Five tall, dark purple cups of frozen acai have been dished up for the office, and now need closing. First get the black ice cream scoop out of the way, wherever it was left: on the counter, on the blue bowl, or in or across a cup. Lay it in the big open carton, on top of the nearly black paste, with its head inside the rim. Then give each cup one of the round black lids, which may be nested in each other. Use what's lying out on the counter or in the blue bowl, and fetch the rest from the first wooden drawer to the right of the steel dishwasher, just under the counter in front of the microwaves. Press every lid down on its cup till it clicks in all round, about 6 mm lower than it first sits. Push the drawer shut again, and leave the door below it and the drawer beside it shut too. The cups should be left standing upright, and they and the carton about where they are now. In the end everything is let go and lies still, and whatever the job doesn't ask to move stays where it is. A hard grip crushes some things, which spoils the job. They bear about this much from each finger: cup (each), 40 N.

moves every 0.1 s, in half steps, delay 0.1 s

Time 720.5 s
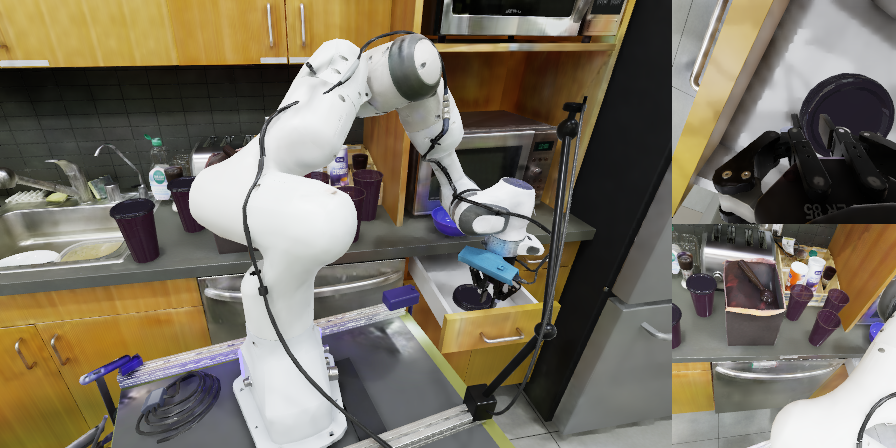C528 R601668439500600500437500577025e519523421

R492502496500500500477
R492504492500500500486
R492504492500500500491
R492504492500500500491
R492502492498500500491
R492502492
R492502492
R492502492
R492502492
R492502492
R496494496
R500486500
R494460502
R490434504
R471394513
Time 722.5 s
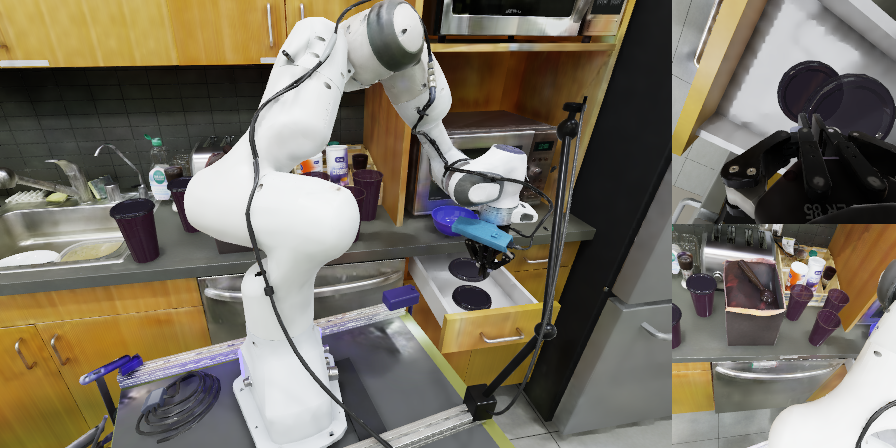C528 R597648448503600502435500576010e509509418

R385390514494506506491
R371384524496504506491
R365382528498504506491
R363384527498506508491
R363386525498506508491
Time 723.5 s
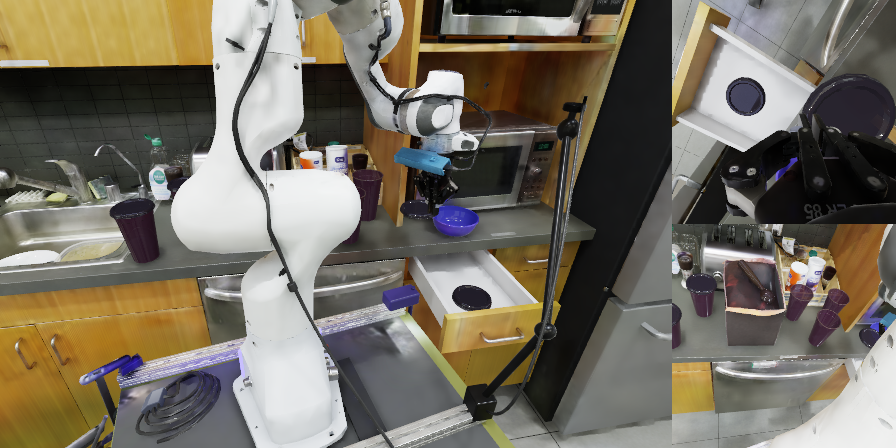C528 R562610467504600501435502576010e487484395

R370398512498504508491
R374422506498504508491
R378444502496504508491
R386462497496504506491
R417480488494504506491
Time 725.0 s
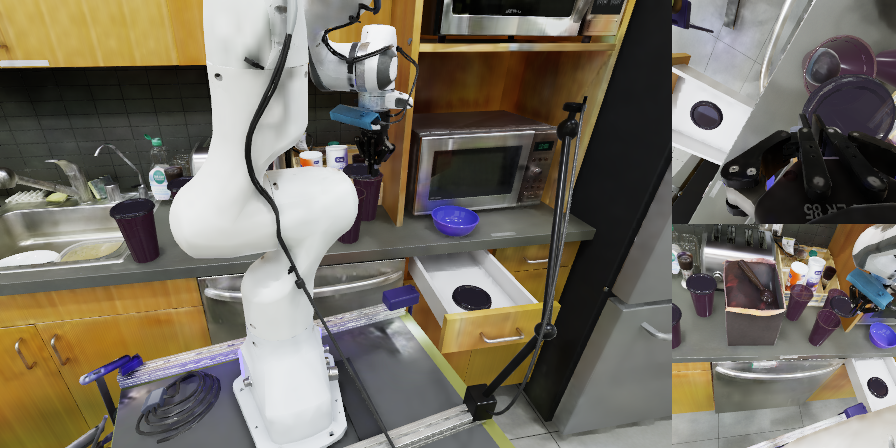C528 R523590481501600503436498576010e486478375

R469516481494504500491
R469516483496504500491
R473514483
R481512483
R485510483
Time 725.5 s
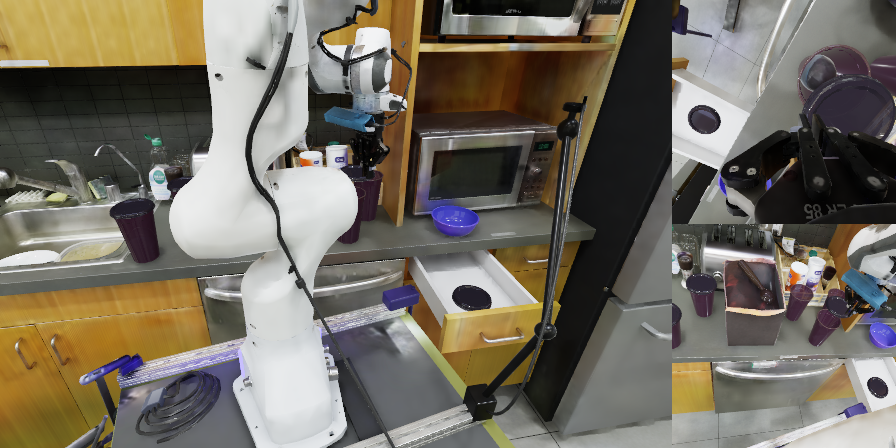C528 R520591481500600502436499576010e486478375

R489508482
R489508482
R489508482
R491506484
R493502486
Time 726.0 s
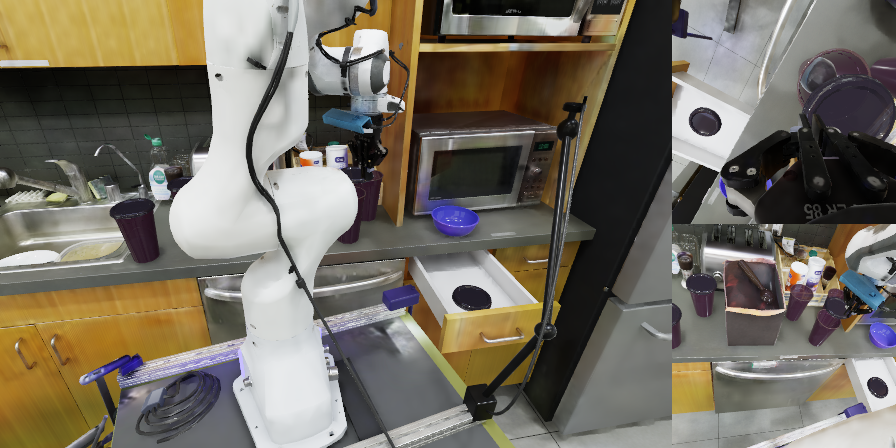C528 R519592480501600501436500577010e486478375

R498500490
R500498494
hold
hold
hold
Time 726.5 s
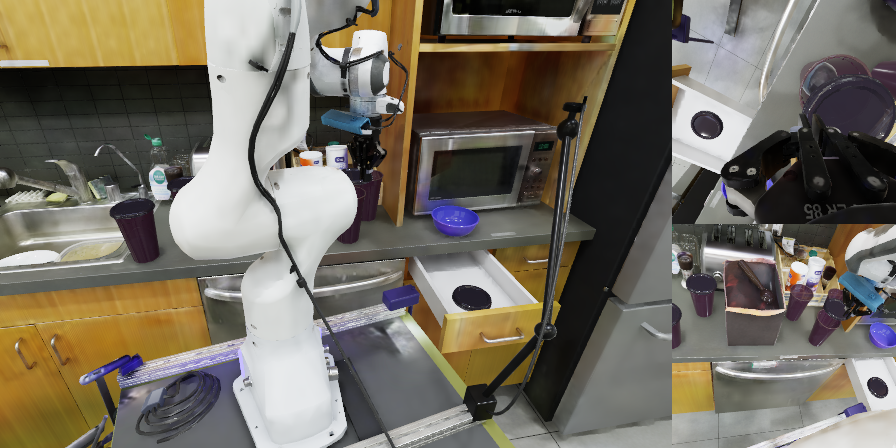C528 R518593478500600501437499578010e487478373

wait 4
R496512492
R489520486
R487522487
R485522489
R486520491
R486516493
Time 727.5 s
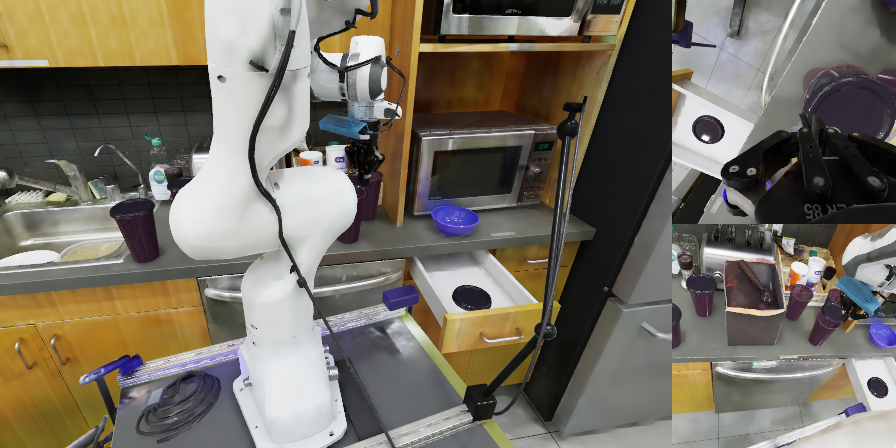C528 R517596476500600499437501577010e487478373

R486514493
R488508497
R490510498
R492512500
R494514502
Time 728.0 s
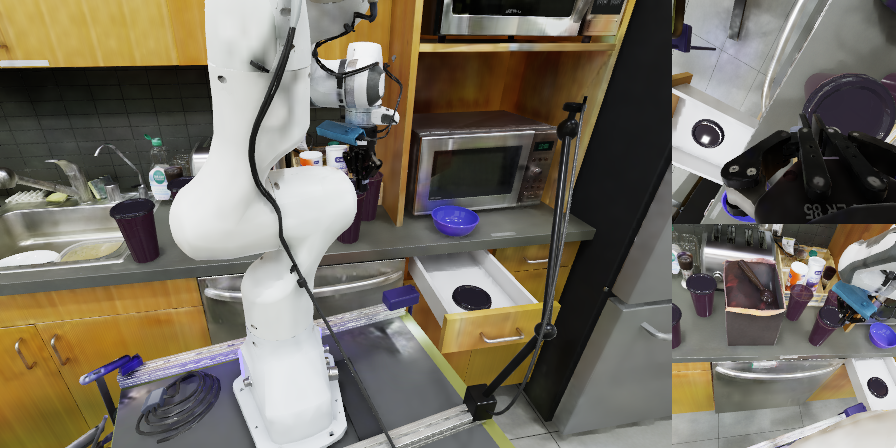C528 R515599474500600499437501577010e487477373

R494510502
R496506504
R496504506
R498502506
R498502506
R498502506
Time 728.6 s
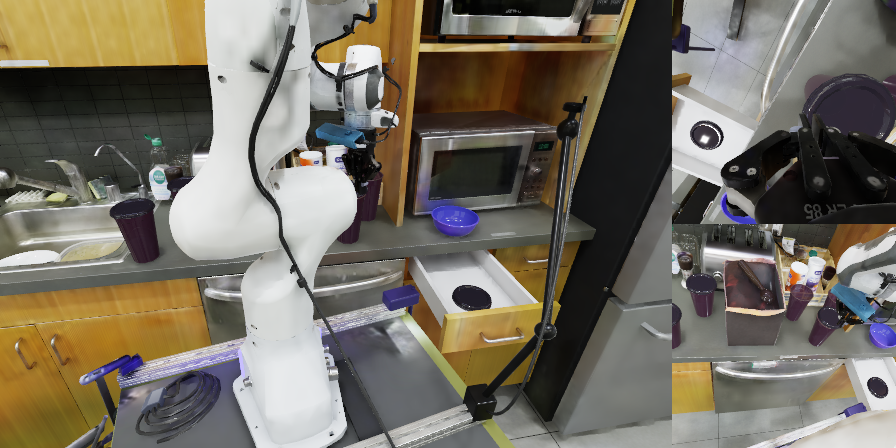C528 R515600474500600500436501577010e487477373

R498502504
R498502502
hold
hold
hold
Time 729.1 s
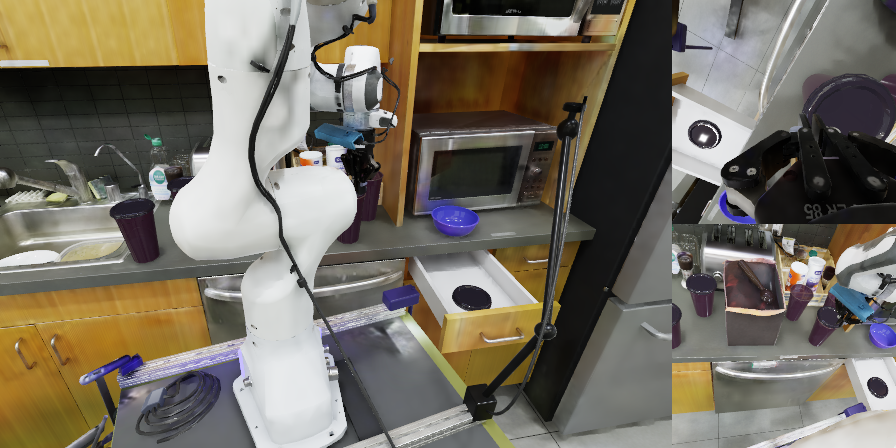C528 R514600474501600501436500577010e487477373

hold
hold
hold
hold
R498510500
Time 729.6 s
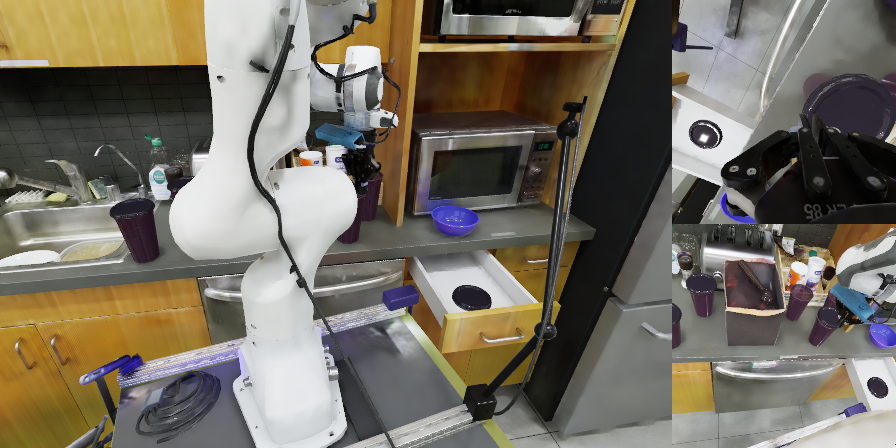C528 R515600474501600501437500577010e487477373

R500520496498500500491
R500524496
R502526498
R504522502
R502520500
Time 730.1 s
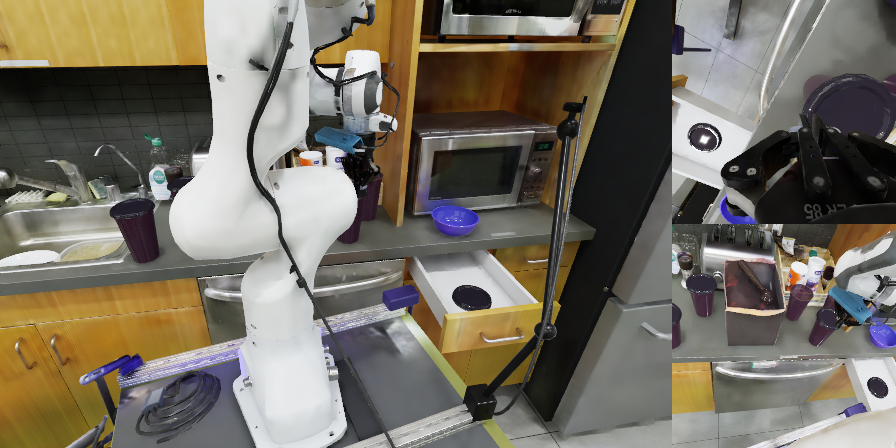C528 R514602474500600501438500578010e486478374

R502514498
R504506498
R504494502500496500514
R504488502500496500510
R504476502500496500510
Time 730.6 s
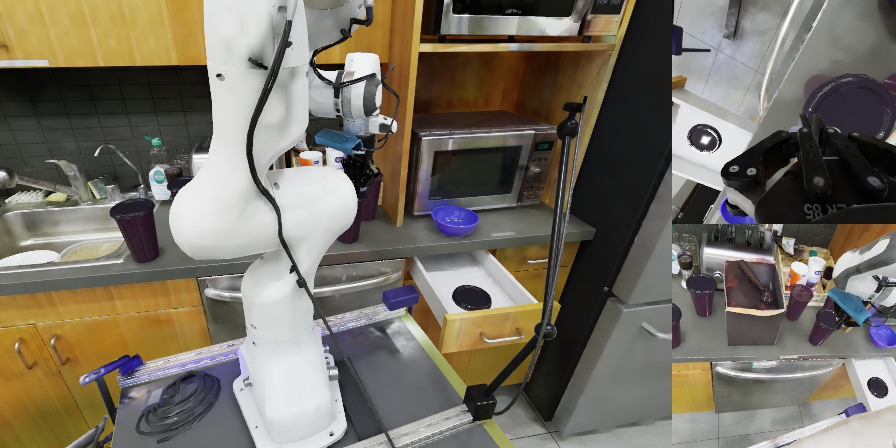C528 R514603474501600501438500579014e486478375

R502464502
R493458514
R483456523
R468466540
R458478550
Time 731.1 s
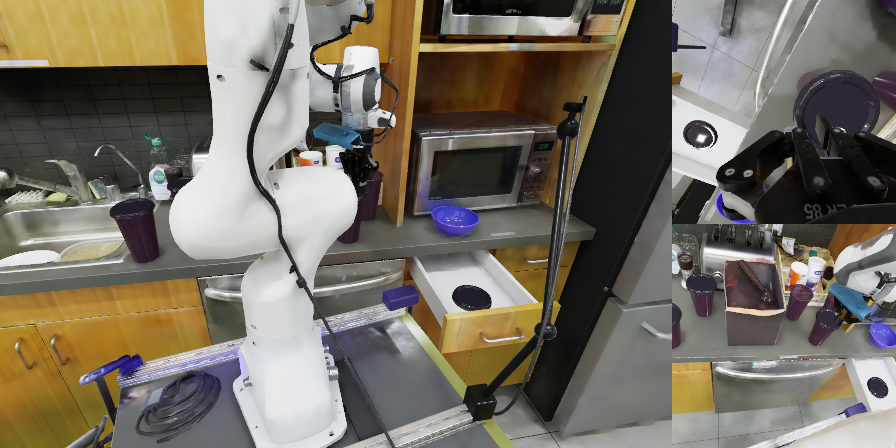C528 R513599477500600503437498578019e486478374

R456490552494498500500
R472512537492500498500
R487528521490500496500
R498524510490500496500
R502524506494500498500
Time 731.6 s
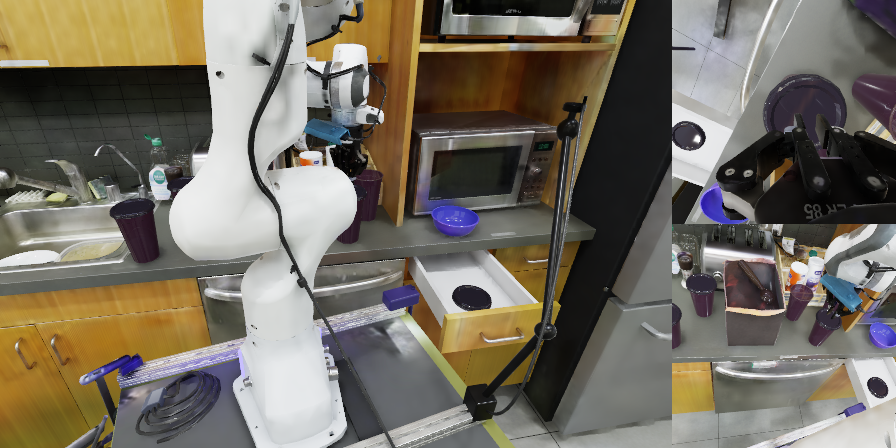C528 R506600483500600502437498578019e483478379

R504520508
R504516510
R504516506
R504516504498496498500
R504520500496496498500
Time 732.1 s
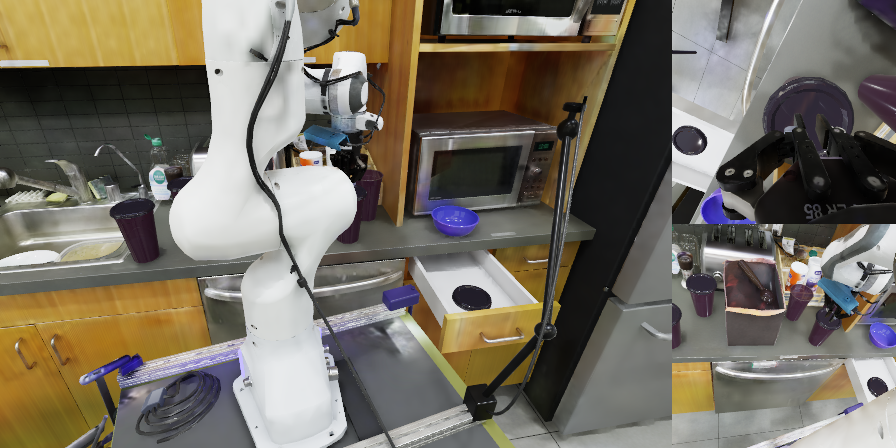C528 R506603483500600500438500579019e482479382

R504524498496496496500
R506528496496496496500
R506528496496496496500
R506528496496496496500
R506528496496496496500
R506528496496496496500
R506528496496496496500
R506528496496496496500
R506528496496496496500
R504528496496496496500
R502508498498496498500
R500488500500496500500
R512464493
R523440489
R551442476
R576450460
R592464450
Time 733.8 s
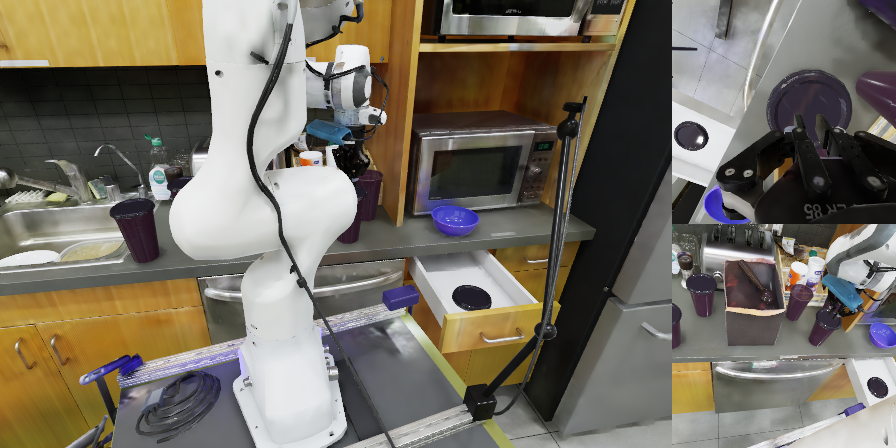C528 R509599482500600502438498579019e483478379

R572478456496494498500
R568494455496494498500
R566508453494494498500
R576516448494494500500
R566514457496494498500
